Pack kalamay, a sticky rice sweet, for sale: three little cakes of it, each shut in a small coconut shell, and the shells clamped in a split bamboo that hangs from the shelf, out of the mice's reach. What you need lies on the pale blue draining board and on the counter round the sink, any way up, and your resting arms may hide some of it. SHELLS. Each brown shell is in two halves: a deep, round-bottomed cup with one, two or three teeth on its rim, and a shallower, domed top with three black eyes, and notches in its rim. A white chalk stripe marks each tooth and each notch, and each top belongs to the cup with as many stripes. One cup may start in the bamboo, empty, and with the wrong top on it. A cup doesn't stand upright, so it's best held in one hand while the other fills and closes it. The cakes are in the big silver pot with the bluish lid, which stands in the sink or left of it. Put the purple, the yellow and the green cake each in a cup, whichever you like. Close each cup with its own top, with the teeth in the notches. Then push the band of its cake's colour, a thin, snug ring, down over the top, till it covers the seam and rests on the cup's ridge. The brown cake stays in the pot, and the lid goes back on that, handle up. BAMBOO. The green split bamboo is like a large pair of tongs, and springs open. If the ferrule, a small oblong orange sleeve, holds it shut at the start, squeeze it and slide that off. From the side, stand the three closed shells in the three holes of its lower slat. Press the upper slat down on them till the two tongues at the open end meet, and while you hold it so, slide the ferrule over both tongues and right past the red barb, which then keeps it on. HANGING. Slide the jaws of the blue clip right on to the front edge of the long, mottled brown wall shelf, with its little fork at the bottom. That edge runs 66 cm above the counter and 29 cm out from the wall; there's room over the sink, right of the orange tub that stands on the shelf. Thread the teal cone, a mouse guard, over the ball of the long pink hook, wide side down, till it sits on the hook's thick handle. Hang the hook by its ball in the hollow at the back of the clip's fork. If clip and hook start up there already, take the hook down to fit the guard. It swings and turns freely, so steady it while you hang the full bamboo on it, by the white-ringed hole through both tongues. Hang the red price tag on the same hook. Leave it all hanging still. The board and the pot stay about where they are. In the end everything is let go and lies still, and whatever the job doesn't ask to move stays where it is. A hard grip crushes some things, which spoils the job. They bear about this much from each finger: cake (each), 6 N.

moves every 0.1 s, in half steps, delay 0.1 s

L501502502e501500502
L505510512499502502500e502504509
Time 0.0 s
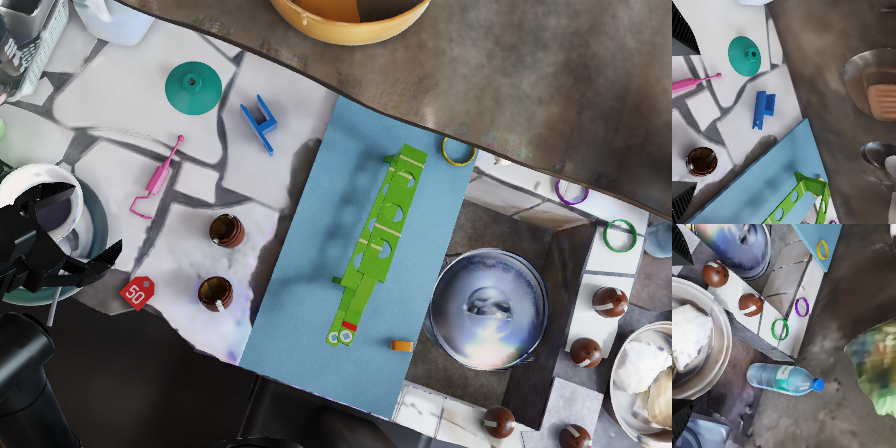C579 R703725193486560579599502517094e644724110 L448723285560560553566501425095e443728188

L510524523500504506500e504508517
L518534536500508508500e508510525
L526544544499512510500e510514534
L535552555500514515500e512516540
L546560562501516519500e517516546
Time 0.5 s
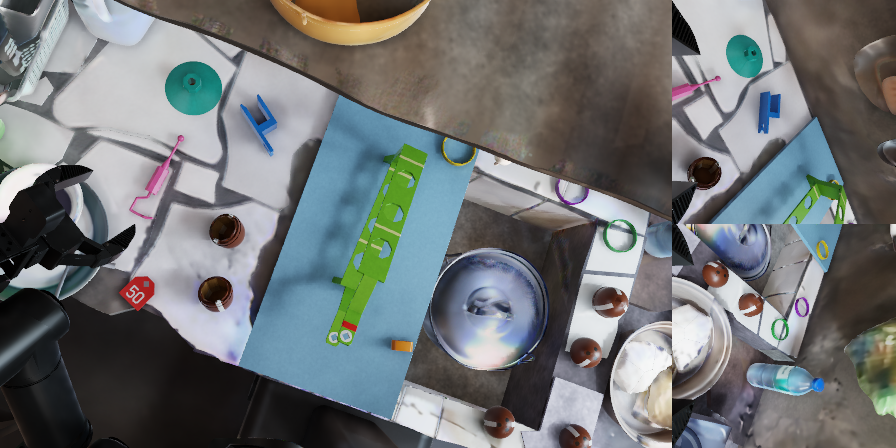C579 R703725193486560579599502517094e644724110 L452733295558565549560507420095e445730195

L558566565500520523500e517516552
L567568567502526525500e520514557
L575570569503530528500e523512562
L581572569504532532500e525510564
L589570564505534536500e527506565
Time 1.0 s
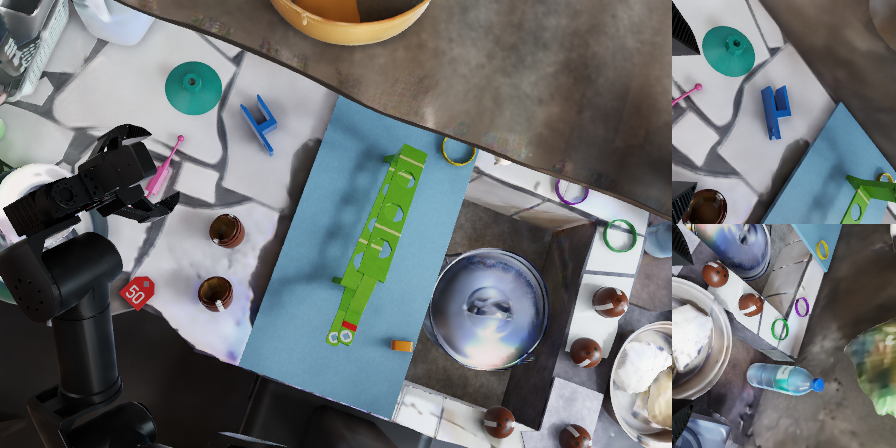C579 R703725193486560579599502517094e644724110 L468751312549578539537522410095e450733208

L592568559506538541500e526502567
L593566555505542545500e526496567
L590562550506544547500e528492567
L584558543508546548500e528490561
L575556536508548548500e527488557
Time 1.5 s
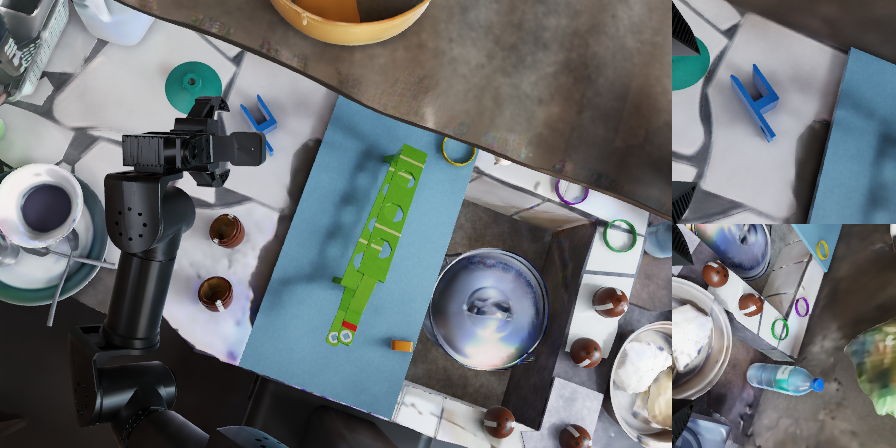C579 R703725193486560579599502517094e644724110 L490767325525592531491534406095e457732224

L564552531510548550500e525484554
L553548528510546550500e522482551
L544544522508544550500e521480547
L530538520506542549500e519480544
L520534520506540547500e519480540
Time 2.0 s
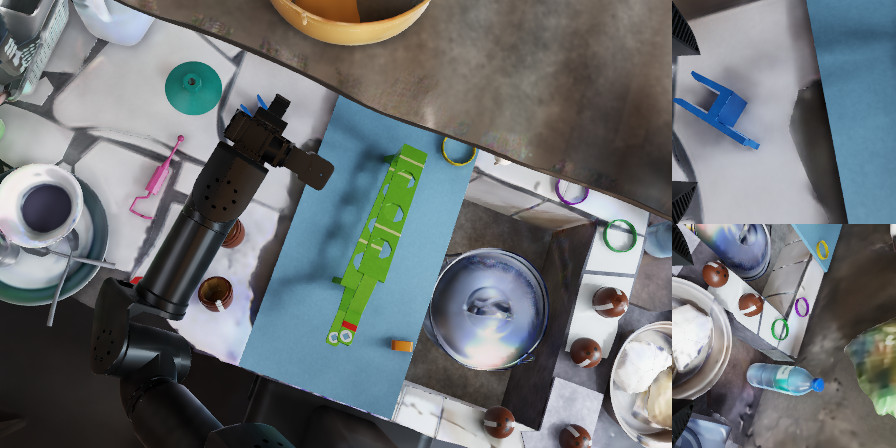C579 R703725193486560579599502517094e644724110 L502780332495594533441524423095e462728236

L508528517505536543500e514482533
L501524513503532538500e511482528
L496518514502526532500e509484523
L493512513503520528500e508488519
L494508509503514521500e505490512
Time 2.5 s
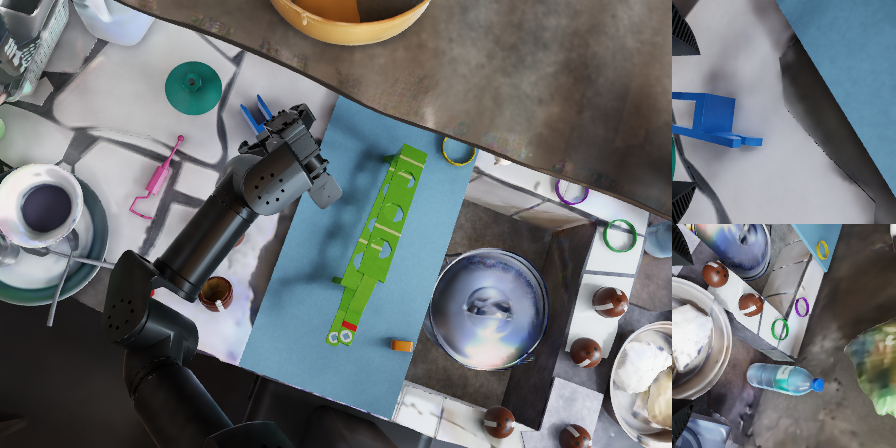C579 R703725193486560579599502517094e644724110 L502785335475588541418504442095e465725243

L497506505501508511500e502494507
L498502501e499498502
hold
hold
hold
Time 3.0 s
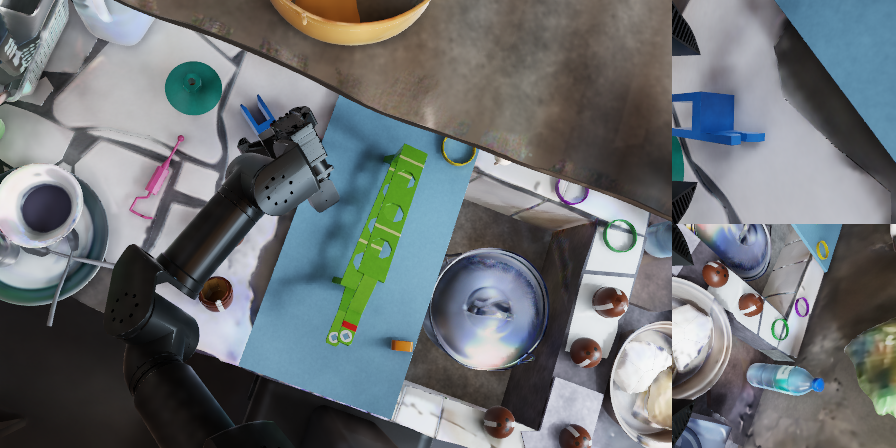C579 R703725193486560579599502517094e644724110 L502786336473587542416500445095e466724244

hold
L497510505499500502466
L496518509500500500466
L497520510500500500470
L496518509500500500485
L498516508
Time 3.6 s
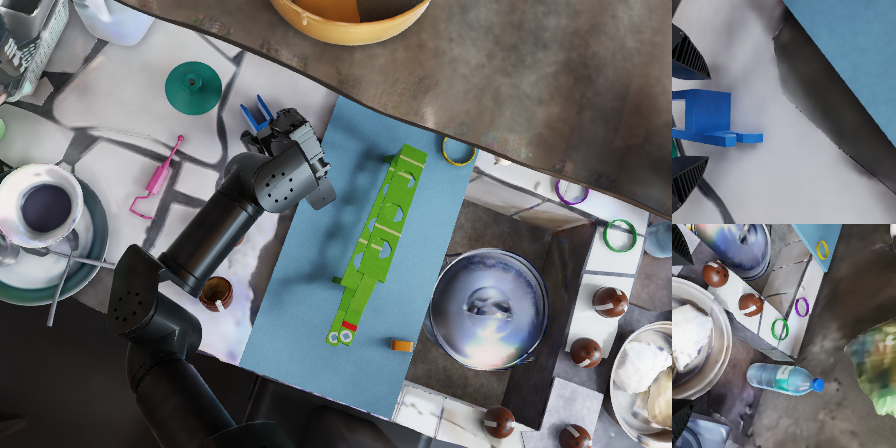C579 R703725193486560579599502517094e644724110 L500789338473586542416500445061e467724244

L496516507
L498514506
L499510504
L501504502500500500460
L502500501500500500460
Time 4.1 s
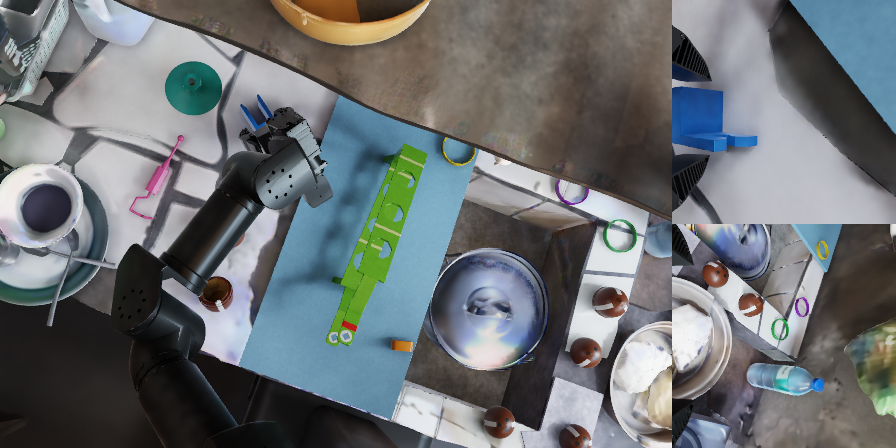C579 R703725193486560579599502517094e644724110 L499792339472586542416500445053e468724245

L502500501500500500460
L502500501500500500460
L502500501500500500460
L502500501500500500460
L500488500
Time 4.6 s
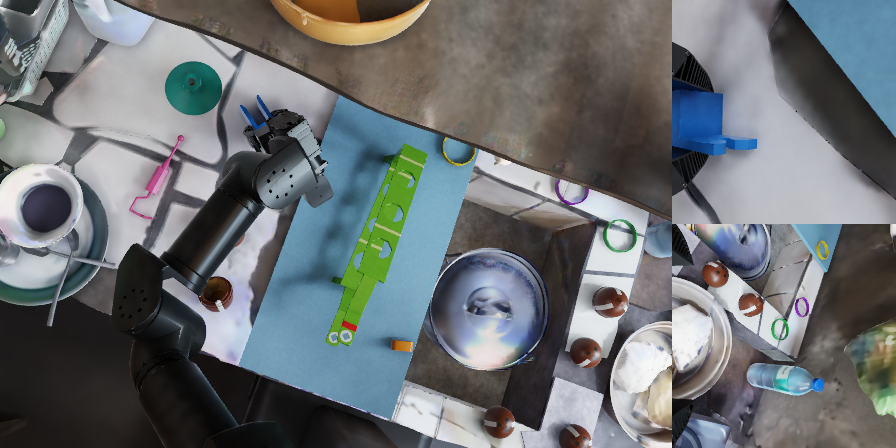C579 R703725193486560579599502517094e644724110 L500792339473586542416500445042e468724245

L500476500
L501478502
L501476502
L500472500
L499476502
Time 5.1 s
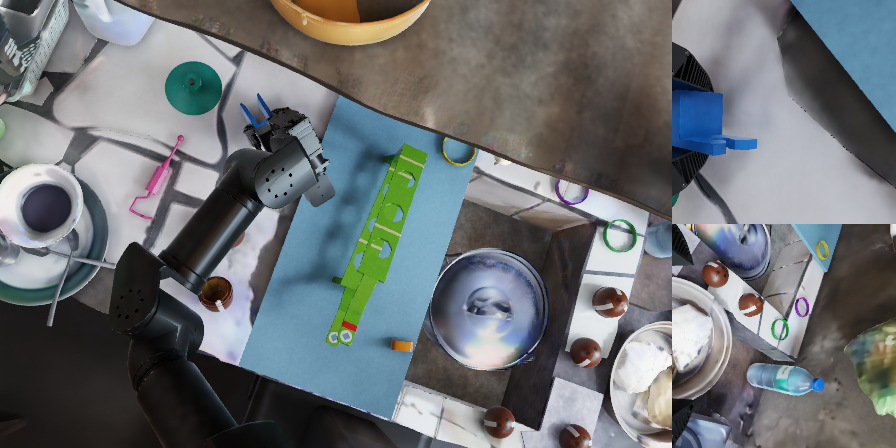C579 R703725193486560579599502517094e644724110 L500787339472586542416499445042e467723245

L499488504
hold
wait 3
L512492501499500496490e501500502
L548474500502502486490e505500503
L598446499503506472490e509502504
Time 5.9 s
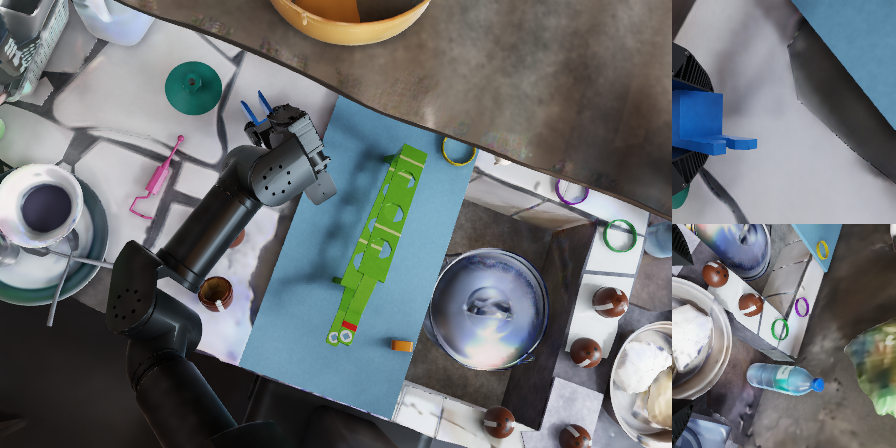C579 R703725193486560579599502517094e644724110 L503784339476587542416503446042e467723246

L645414490505510458490e515502506
L675378479507514448490e516502508
L690348461507518442490e520504509
L695320435504524437490e524504510
L686296406503530435490e526502511
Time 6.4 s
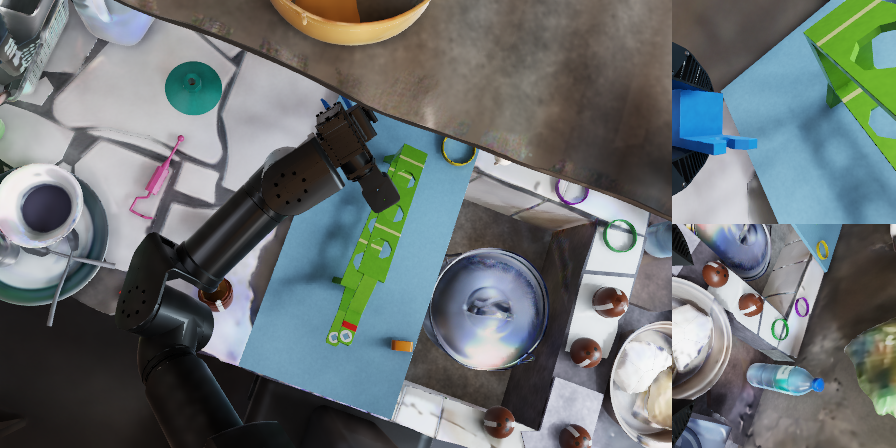C579 R703725193486560579599502517094e644724110 L547752330524587544421544457042e472723248

L664284379502534436490e526502511
L635282353501538440490e526502511
L604290331501542447490e528502511
L572310318503544455490e526500511
L542340317506544462490e525500508
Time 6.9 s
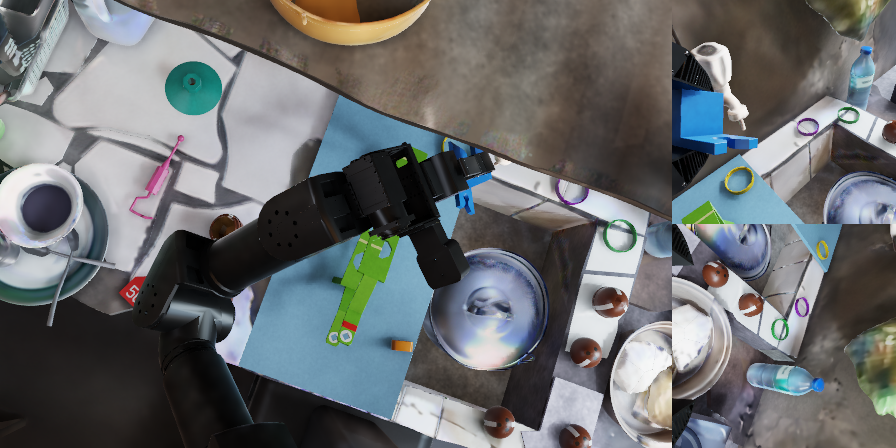C579 R703725193486560579599502517094e644724110 L579700290575562524441579481042e478724250

L517368323506542470490e523500508
L501400339506536479490e521500507
L494428366506530483490e517500506
L491454400505522489490e512500503
L492476442503512495490e508500502
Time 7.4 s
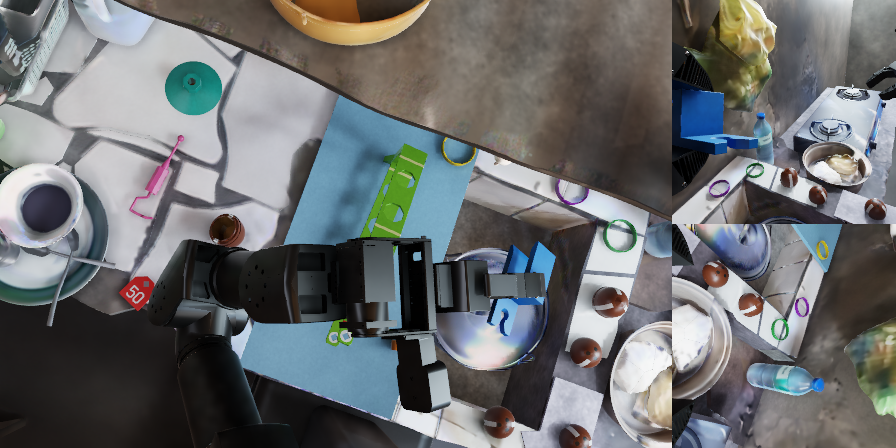C579 R703725193486560579599502517094e644724110 L580677253589546500454589500042e482724252

L496490476502506499490e504500501
L500498494
L500498500
hold
hold
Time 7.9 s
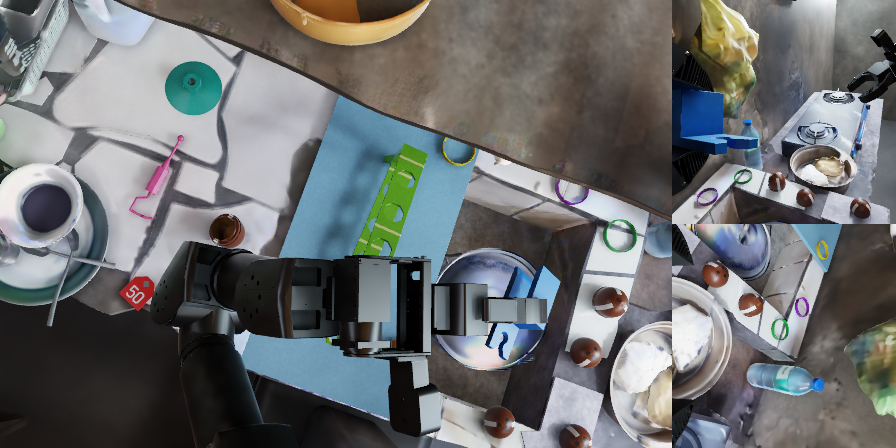C579 R703725193486560579599502517094e644724110 L580676250589545498455589502042e485722254

hold
L508446517502492484490e515490512
L514320551506474446490e550462538
L495218565507464417490e574436557
L473254540508474428490e564436548
L479382511505490466490e529466522
L494474500502498492490
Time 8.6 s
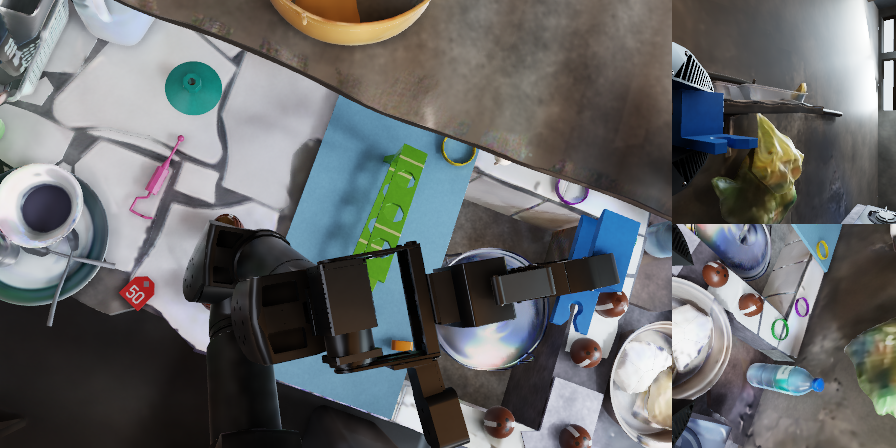C579 R703725193486560579599502517094e644724110 L579630260598499518501600502042e495714261

hold
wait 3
L503498513
L506498524
L508500525
L508502519
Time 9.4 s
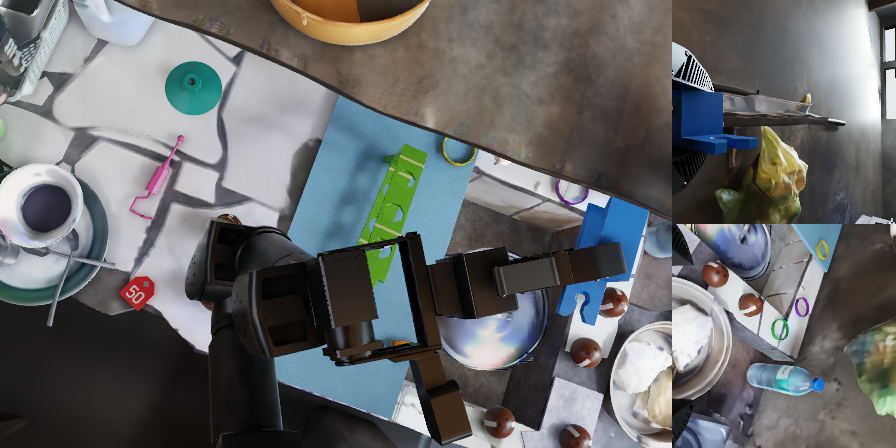C579 R703725193486560579599502517094e644724110 L579629263598498519501600502042e495713261

L507502514
L507502514e489494503
L505502512e489494503
L505502512
L509502515
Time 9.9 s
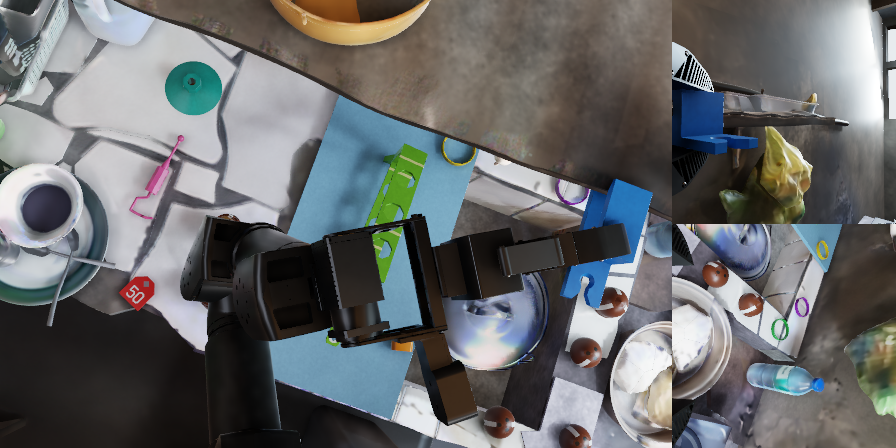C579 R703725193486560579599502517094e644724110 L581629267598498519501600502042e494713261

L510502519
L507500520
L506500518
L507500514
L507502512
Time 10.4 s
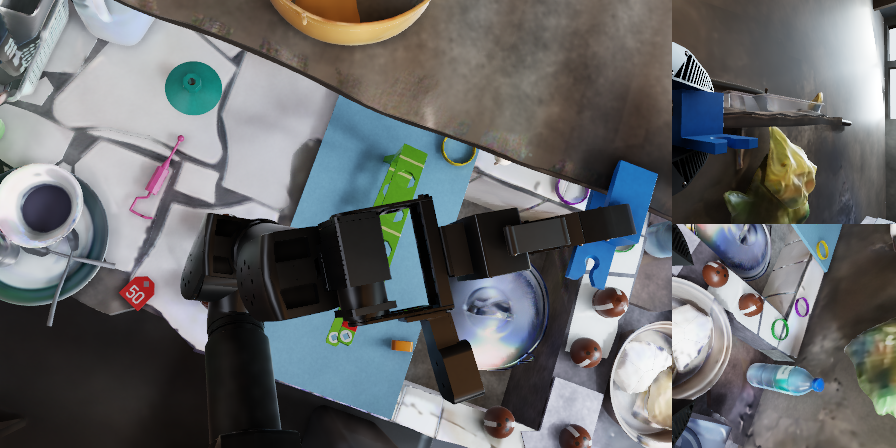C579 R703725193486560579599502517094e644724110 L582629271598498519501600502042e494712261

L505502512
L505500512
L506500510
L504500507
L504500507
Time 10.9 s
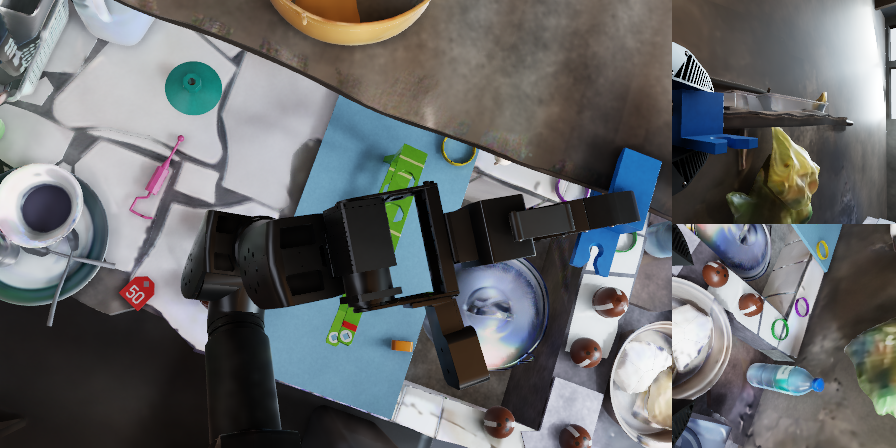C579 R703725193486560579599502517094e644724110 L583629274598498519501600502042e494712262

L504500507
L504502507
L502502507
L503500505
L503500505
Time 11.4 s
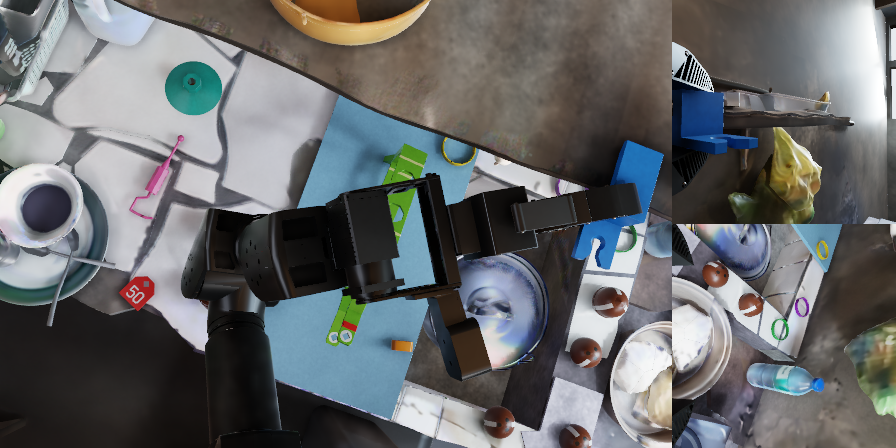C579 R703725193486560579599502517094e644724110 L584630275598498519501600502042e494712262

L503500505
L503500505
L503500505
L505500505
L505502505
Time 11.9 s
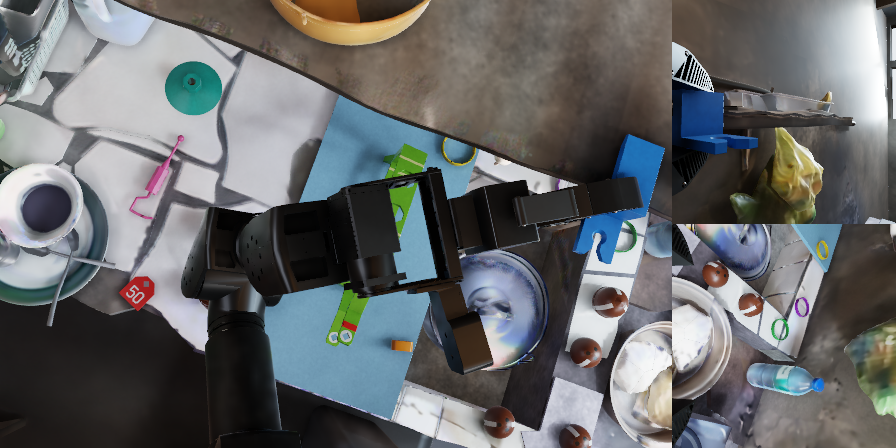C579 R703725193486560579599502517094e644724110 L584629277598498519501600502042e494712262

L503502505
L502500507
L503500505
L503500505
L503502505
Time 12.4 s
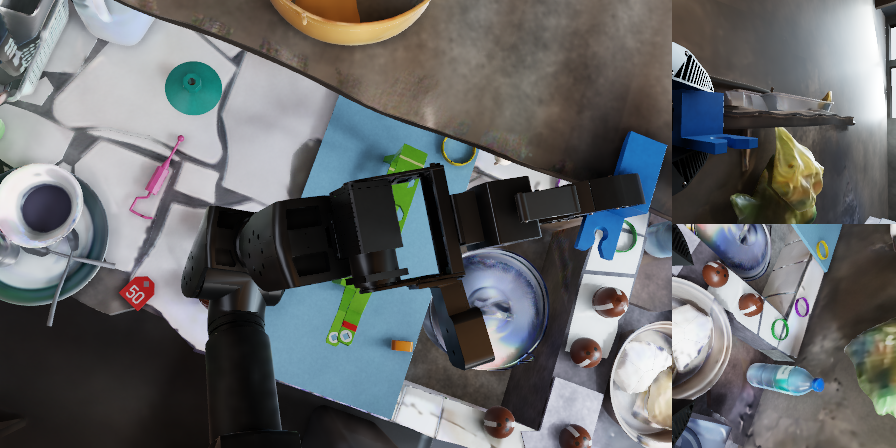C579 R703725193486560579599502517094e644724110 L585629277598498518501600503042e494711262

L501502504
L501500504
L501500504
L501502504
L501502504
L501500504
L501500504
L501500504
L501502504
L501502504
L501500504
L501500504498500501516
L501500504498500501516
L499502504498500499514
L501502498502500501506
hold
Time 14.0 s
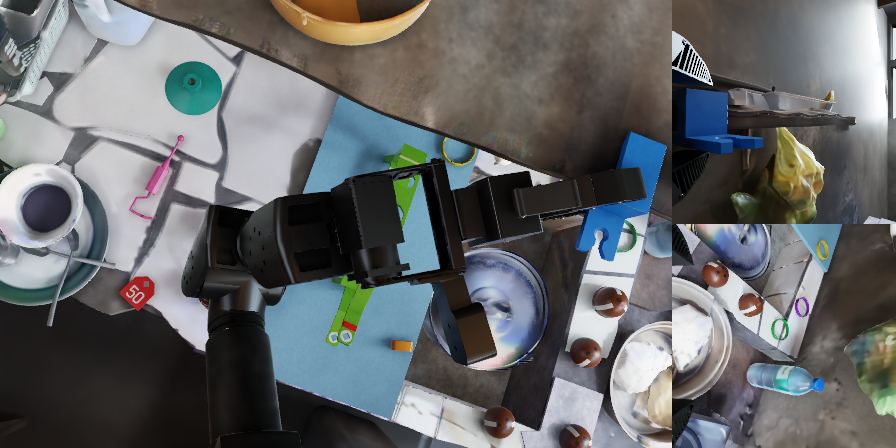C579 R703725193486560579599502517094e644724110 L585630278598499518501600501056e494711262

hold
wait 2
L491500496
L482500491
L479498493
L481500495
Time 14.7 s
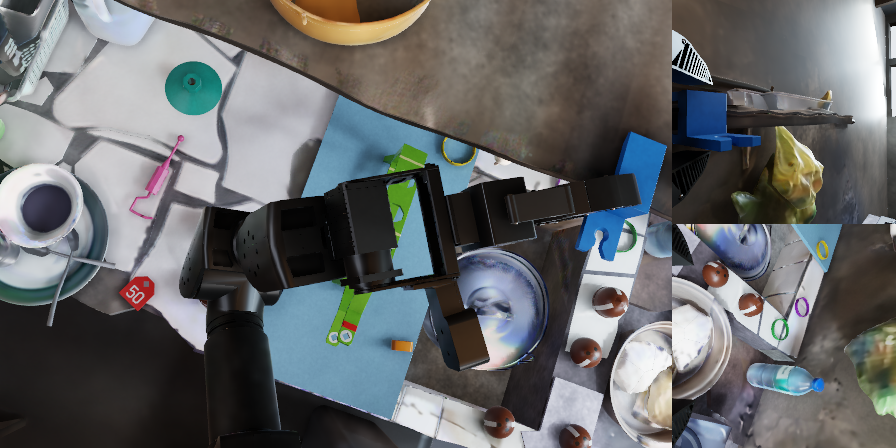C579 R703725193486560579599502517094e644724110 L582629277598499518500600502056e493712262

L483500495
L483500495
L485500496
L486500496
L488500497
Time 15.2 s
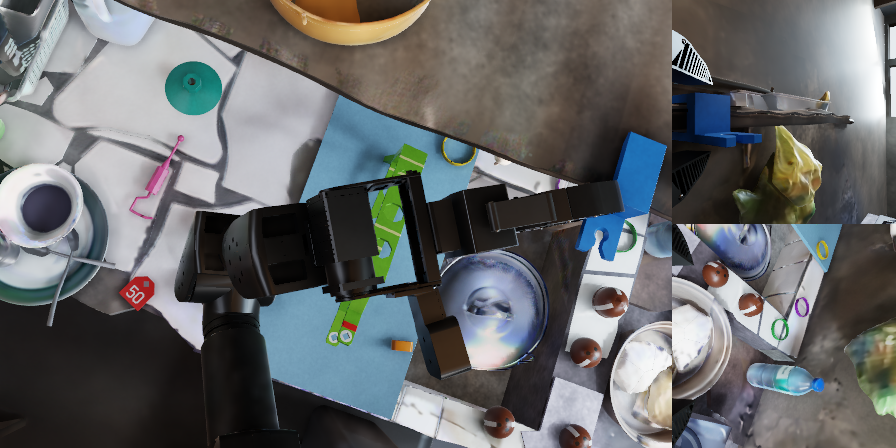C579 R703725193486560579599502517094e644724110 L579630275598499518500600502056e492712261

L488500497
L488500497
L490500497
L490500499
L492500500
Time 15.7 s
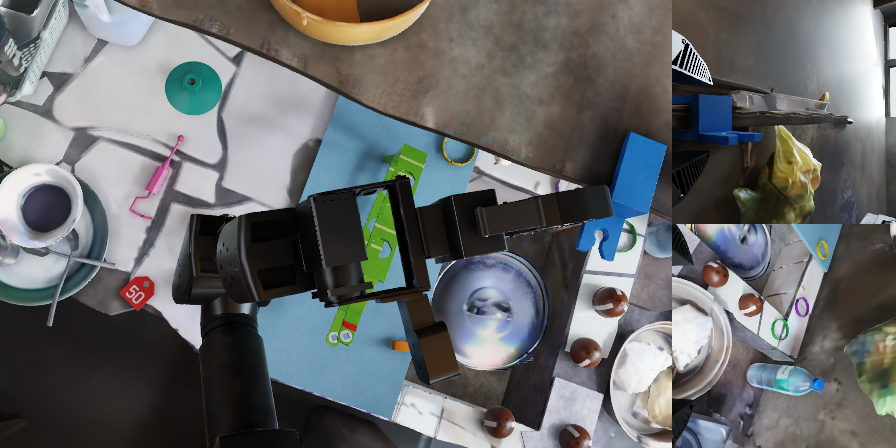C579 R703725193486560579599502517094e644724110 L576630274598499518500600502056e491713261

L494500500
L494500498
L492500498
L490500497
L492500498
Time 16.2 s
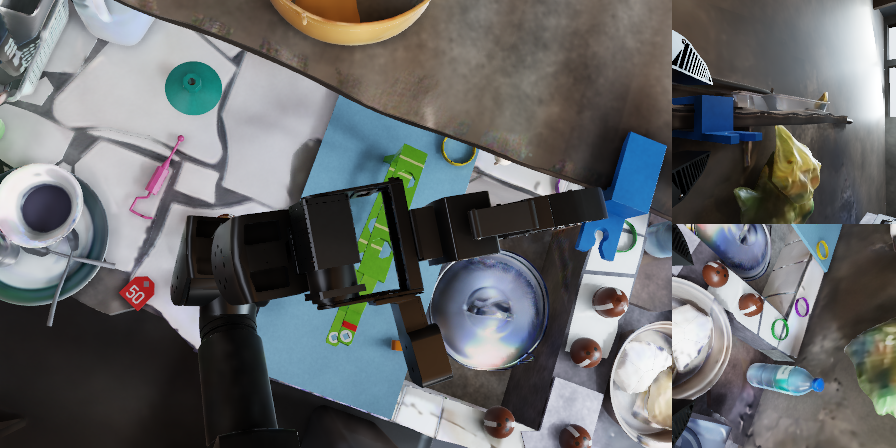C579 R703725193486560579599502517094e644724110 L575629274598499518500600502056e490713261

L492500498
L492502498
L492500500
L492500500
L494500500
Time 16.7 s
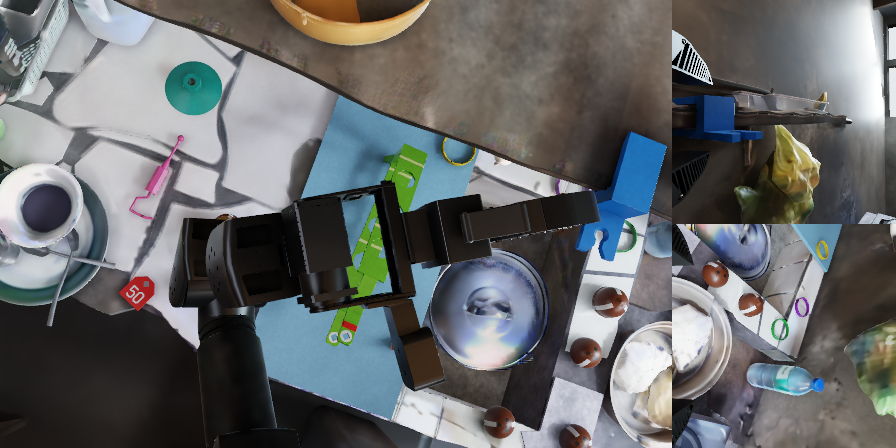C579 R703725193486560579599502517094e644724110 L573630273598499518500600502056e489714260

hold
hold
hold
L488524497487502501500e478516488
L470580488460506502500e429546455
L464626478442506508500e391560426
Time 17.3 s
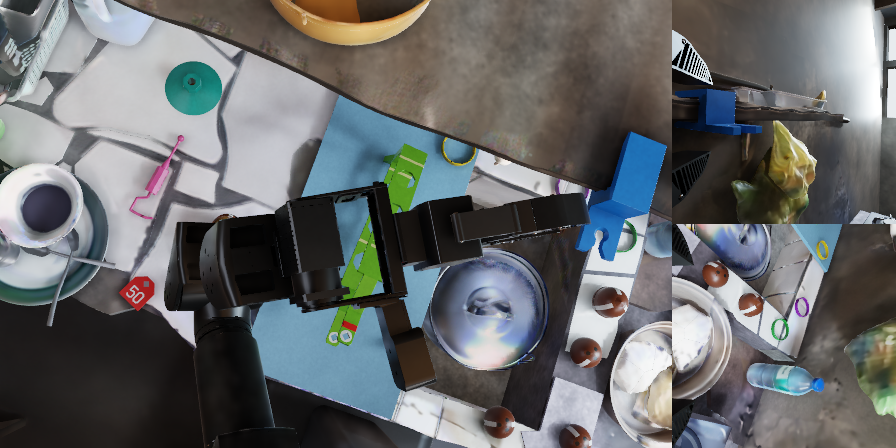C579 R703725193486560579599502517094e644724110 L570636271599501515500599489056e485716257

L474616479451502512500e408542433
L490558489478500507500e457518466
L498514499
hold
hold
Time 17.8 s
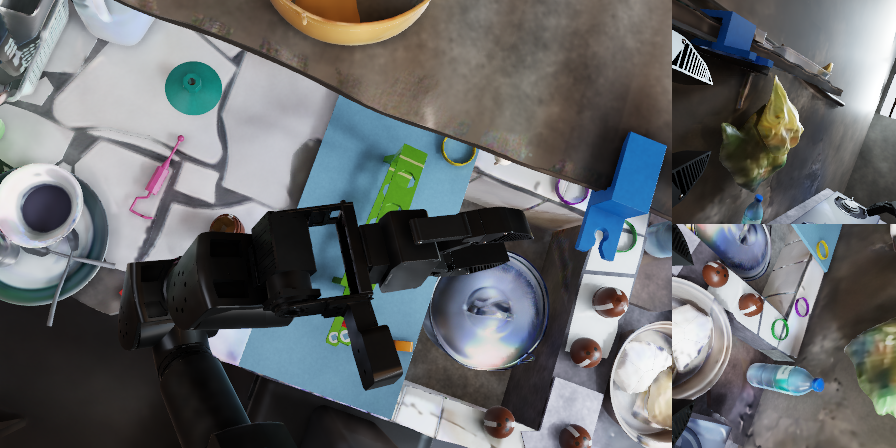C579 R703725193486560579599502517094e644724110 L567651269599509513495595469056e471723248

hold
L495508519492496500500e491500496
L485534573468488496500e474506481
L466580646436474494500e450510460
L433648710408456495500e430508443
L385726743393436499500e417500429
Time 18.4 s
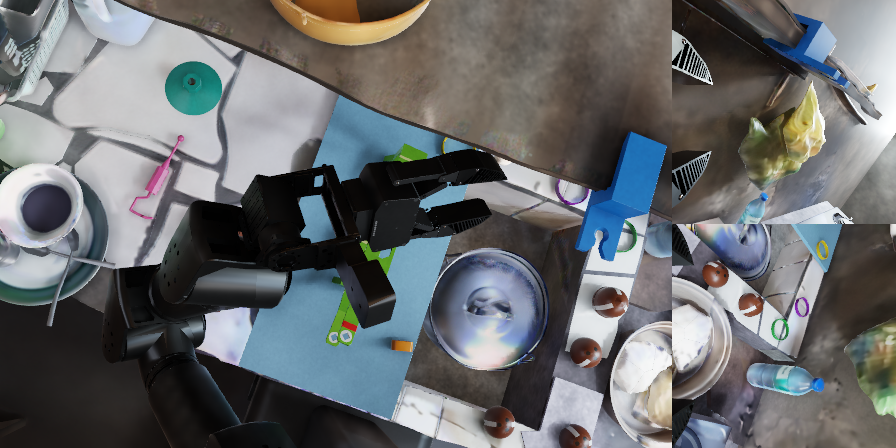C579 R703725193486560579599502517094e644724110 L560665295596513526508575434056e463723241

L416662648434458501500e448500453
L379706630432450507500e447490451
L296802641407424515500e425472437
L338736592431444517500e448478455
L311734534436444523500e452470461
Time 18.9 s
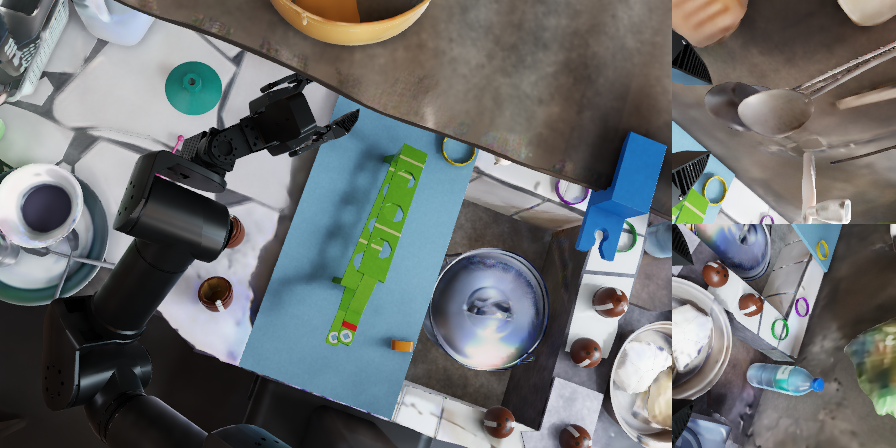C579 R703725193486560579599502517094e644724110 L524724331572547551548520414056e447719228

L233784495421426533500e443454456
L296712482443448529500e461468467
L312662443453456529500e469466477
L277662411447448536500e466454479
L339614427460466527500e479470486
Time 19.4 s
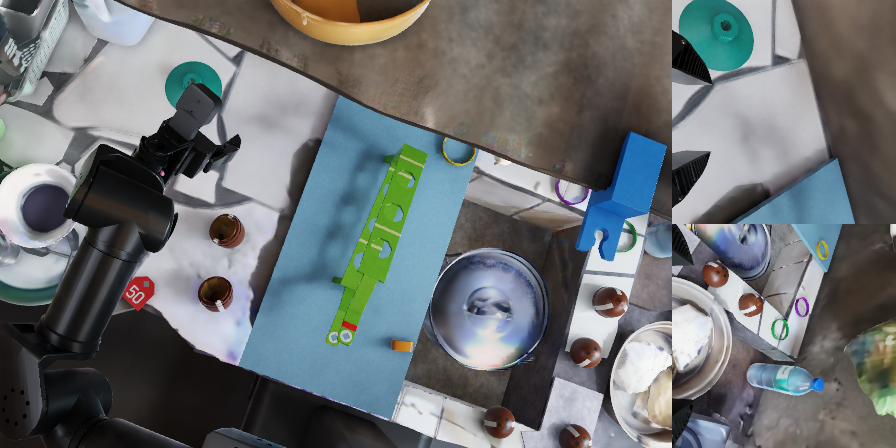C579 R703725193486560579599502517094e644724110 L469776323527587542583500445056e437711221

L390566438472478520500e487478493
L412546450479482517500e489482495
L445530465487490509500e493490494
L490506491
hold
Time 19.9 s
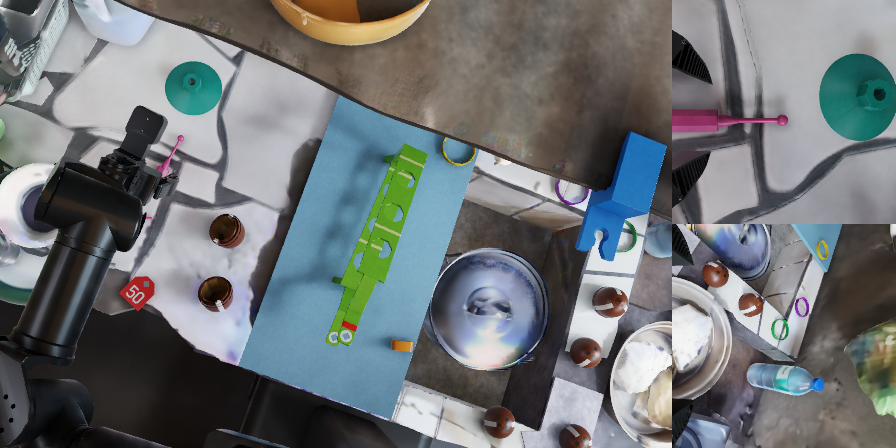C579 R703725193486560579599502517094e644724110 L452785313514594531589502454056e434707219

hold
hold
L505508503500500500486
L511516507500500500486
L509522506500498500489
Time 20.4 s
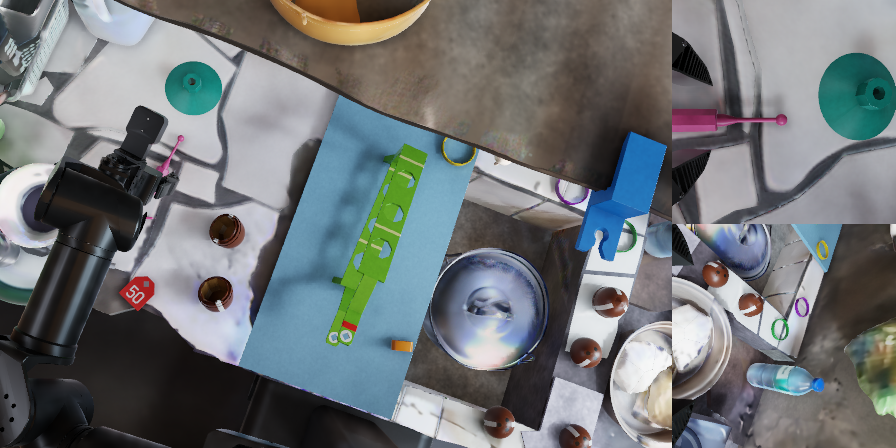C579 R703725193486560579599502517094e644724110 L453787313514594531589502454046e435707220

L506522508
L503516505
L501514504
L500516506
L503518505
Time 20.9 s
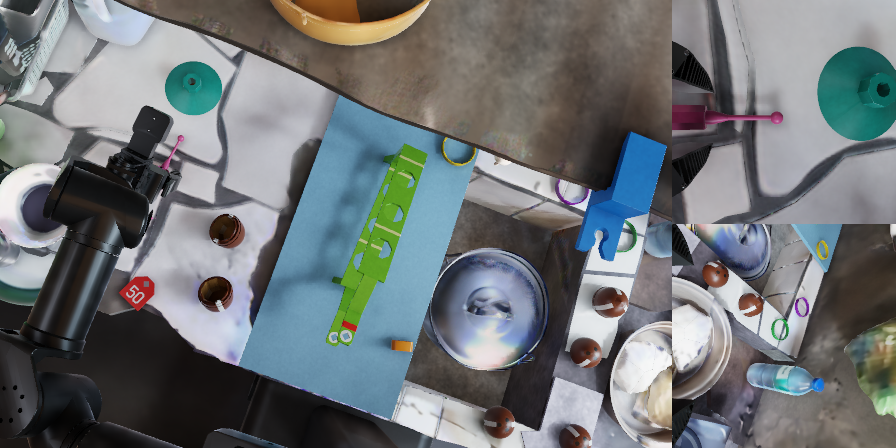C579 R703725193486560579599502517094e644724110 L454791315514594531589502455043e436709221

L501512502
L500506500499500502460
L498502499499500502460
L500502500500500500468e497492503
L500502500500500500479
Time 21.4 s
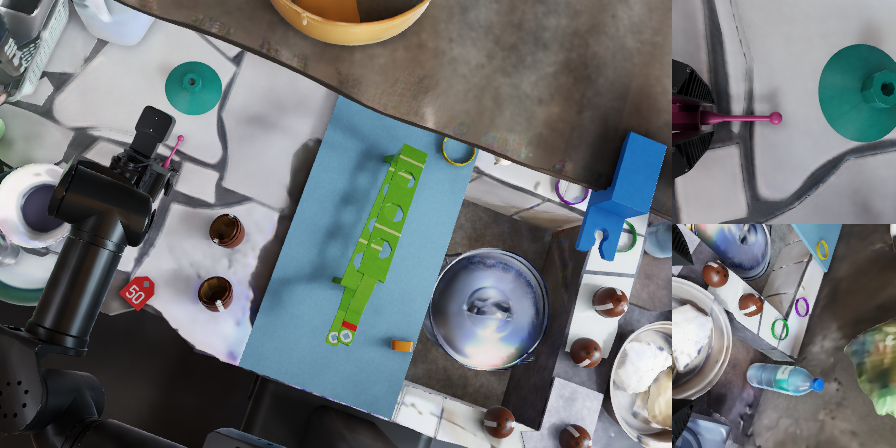C579 R703725193486560579599502517094e644724110 L455792316514594532589502455022e437710222

L496502499499500502479
L498502499500500500479
L501490498
L501476498
L499478502
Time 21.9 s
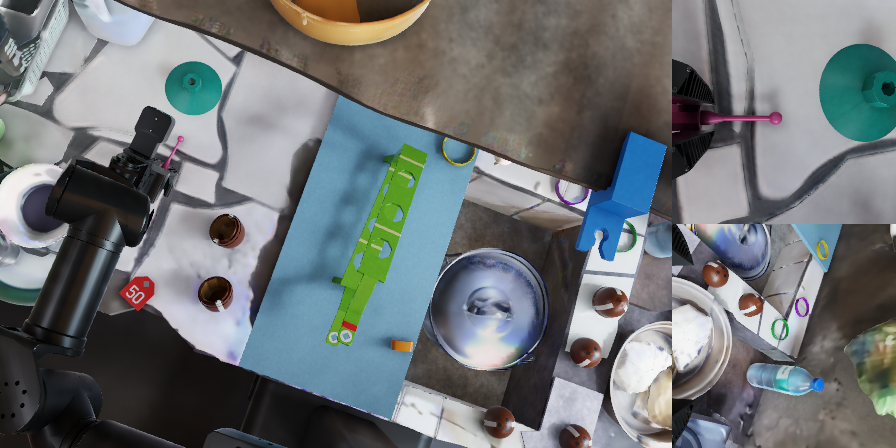C579 R703725193486560579599502517094e644724110 L454791315514594531589502455022e436709222

L501476504
L502474501
L501474504
L501488504
L502496501
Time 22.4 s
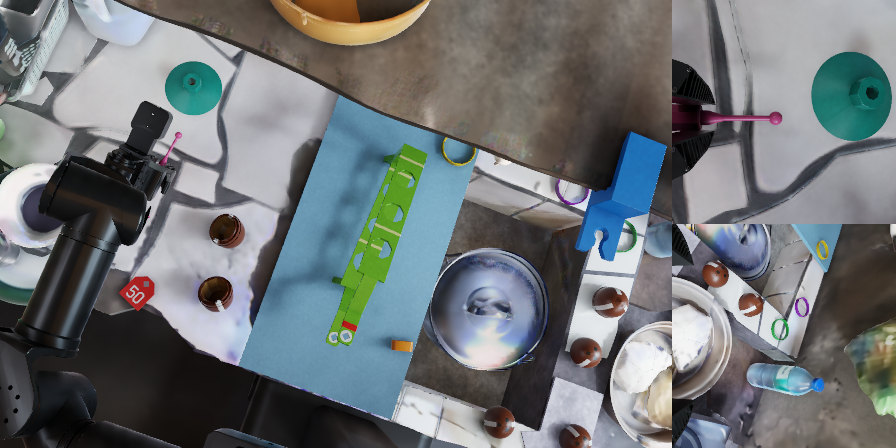C579 R703725193486560579599502517094e644724110 L454786315514594531589502455022e435707222

hold
hold
L503498503
L503498503
hold
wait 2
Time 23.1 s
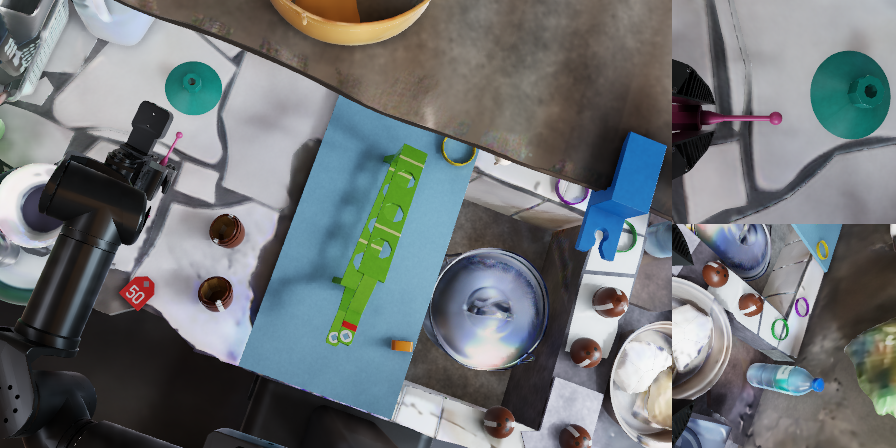C579 R703725193486560579599502517094e643725110 L454786315514594531589502455022e435707222

hold
R487506509502496501500e496504501
R453522537505484503500e487512503
R400538573513468505500e476522504
R350540601524454510500e463530507
R305526613535448517500e452536508
R277496611547448525500e443540512
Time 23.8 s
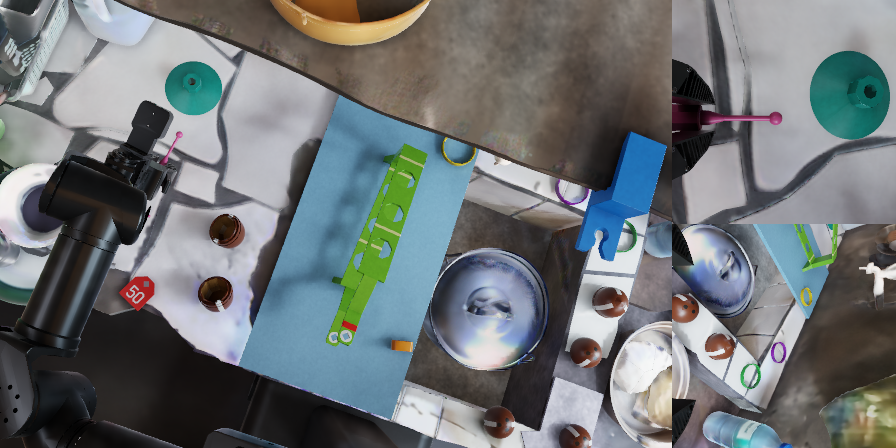C579 R675731212458544580589503545094e636730112 L454786315514594532589502455022e435707222

R264454598558452532500e439540513
R277416572561458536500e438536515
R307388543560468540500e440530515
R352382519553478541500e447524513
R400398503542484536500e458518512
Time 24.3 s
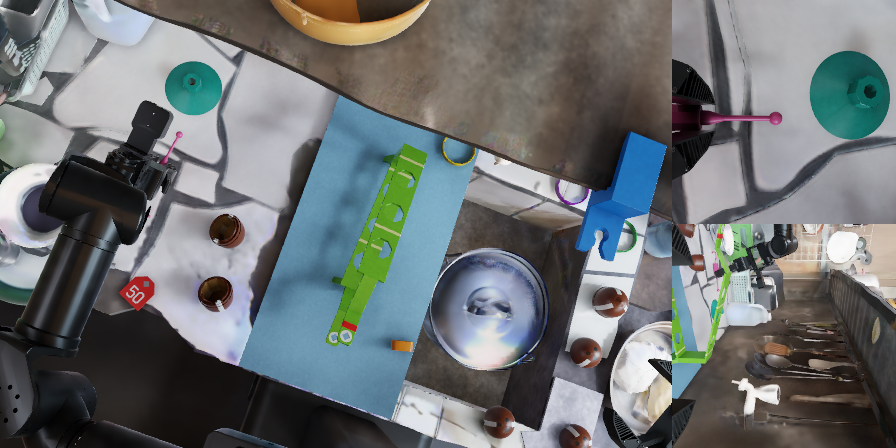C579 R624709228429484569570496571094e623738115 L454786315514594532589502455022e435707222

R445436498525490523500e475510508
R478474498510496509500e491504504
R494492500
hold
hold
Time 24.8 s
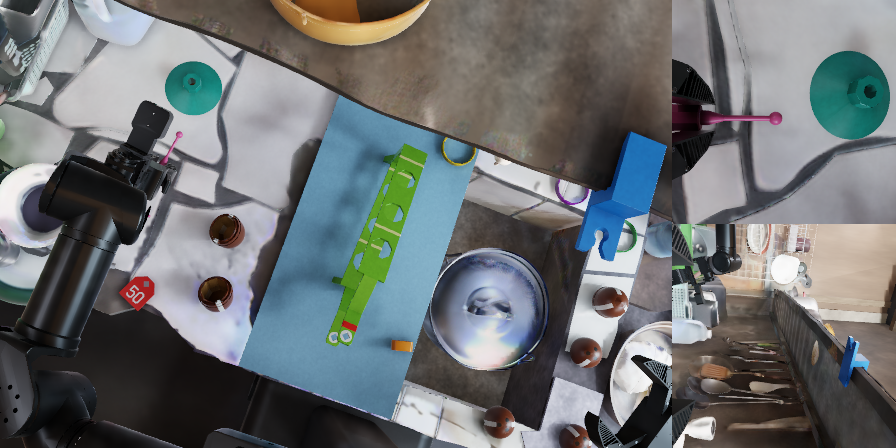C579 R617701228429469563567495574094e619739116 L454786315514594532589502455022e436708222

hold
L553490512504510491490e505506503
L690450539520534462490e518528511
L854376547539562430490e538554520
L752402524527544451490e531540516
L777344485534556447490e540540527
L688384483526540463490e528528518
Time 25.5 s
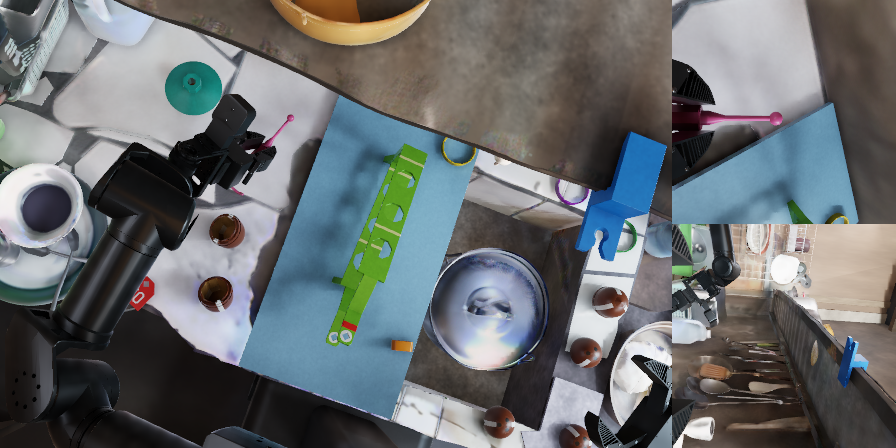C579 R617701228429469563567495574094e619739116 L514763322562570536562484423022e442715226

L749314434534558447490e544536530
L752276396542568443490e554536539
L675336415529548460490e538522529
L578414448515524481490e520508518
L534462474508512492490e511506507
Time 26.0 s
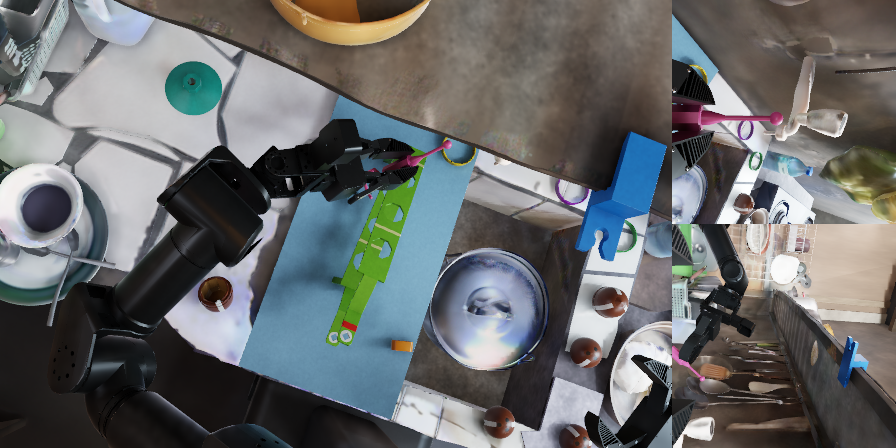C579 R617701228429469563567495574094e619739116 L560725305592535517521491403022e451722232

L519480484505506495490
hold
hold
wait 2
L521496485498506493490e510508503
L574484445495524480490e537530510
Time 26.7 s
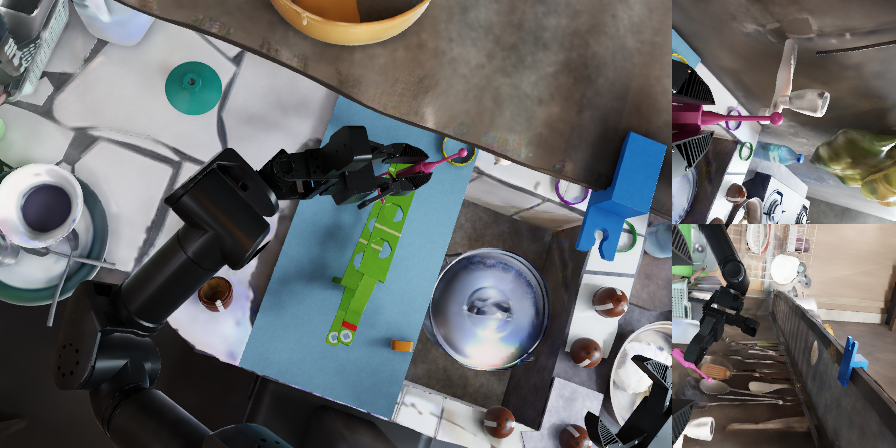C579 R617701228429469563567495574094e619739116 L563722302594531514517493402022e456725233

L637464387489546462490e576552518
L678432331488564449490e612564523
L681404289492576442490e634560525
L657382268499578442490e645546523
L615386272501574447490e640530518
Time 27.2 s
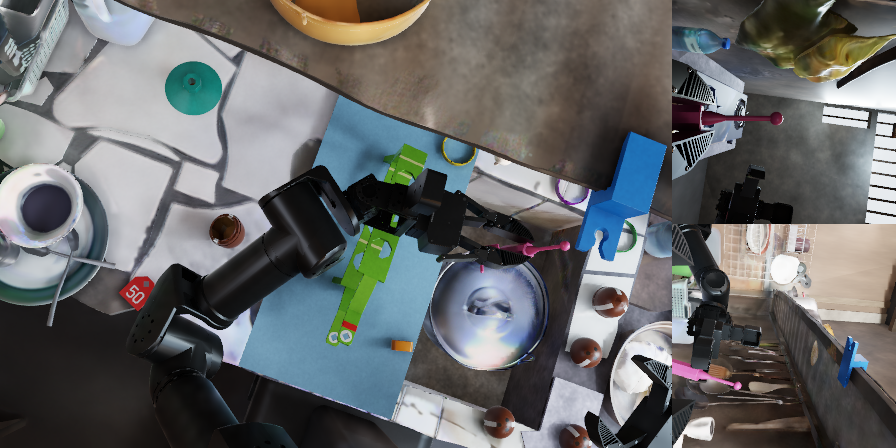C579 R617701228429469563567495574094e619739116 L602702259590488459458492410022e478735237

L571404306505562458490e617514512
L536444377504538476490e572504508
L513478450502516492490e530500504
L503498490
hold
